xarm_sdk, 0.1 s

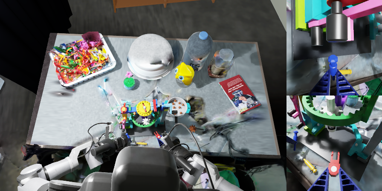R 322 -107 136, 62 55 -56, 67 -74 2, 18. L 324 62 54, 49 -54 -68, 9 -75 66, 12. Camera 39 -12 1326, 40 0 -91, 5 -100 2
right.set_servo_cartesian([322.3, -107.4, 135.6, 178.0, -55.9, 44.0])
right.set_gripper_position(145)
left.set_servo_cartesian([324.2, 62.3, 54.4, 135.8, -18.7, 24.0])
left.set_gripper_position(96)

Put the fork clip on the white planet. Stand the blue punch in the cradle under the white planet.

right.set_servo_cartesian([322.3, -107.2, 135.4, 178.0, -55.8, 44.1])
right.set_gripper_position(23)
left.set_servo_cartesian([325.7, 55.4, 53.9, 134.0, -25.9, 20.1])
left.set_gripper_position(0)
